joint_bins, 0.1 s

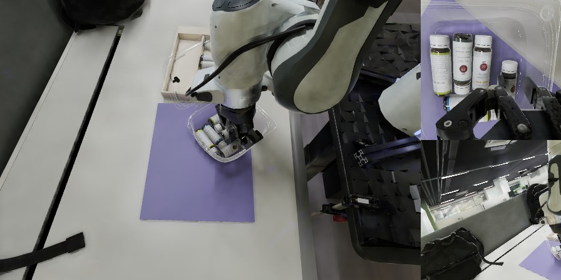R joints -14 26 20 -147 -2 167 -34, 403 83 38, -10 12 -99, -63 76 15, 33. Camera 452 351 566, 3 -45 -89, -100 -7 0

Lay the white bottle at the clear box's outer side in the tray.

128 128 128 128 128 128 128 93
